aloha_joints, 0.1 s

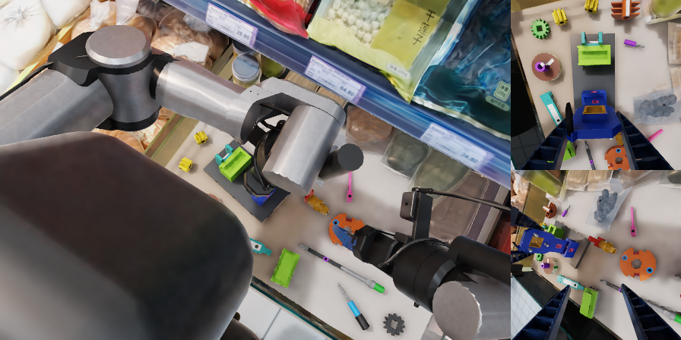R joints -9 -79 17 -121 -94 51 -79, 314 -191 166, 20 58 -79, 35 -80 -49, 65. L joints -81 18 -66 -88 68 106 -73, 331 2 147, 5 25 -97, 98 -18 0, 56. Camera 112 -112 886, 28 18 -94, 54 -84 0
[-1.410, 0.309, -1.147, -1.533, 1.184, 1.849, -1.279, 0.55, -0.160, -1.383, 0.296, -2.119, -1.648, 0.894, -1.378, 0.65]

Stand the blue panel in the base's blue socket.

[-1.404, 0.310, -1.155, -1.539, 1.181, 1.844, -1.285, 0.14, -0.160, -1.383, 0.296, -2.119, -1.648, 0.894, -1.379, 0.64]
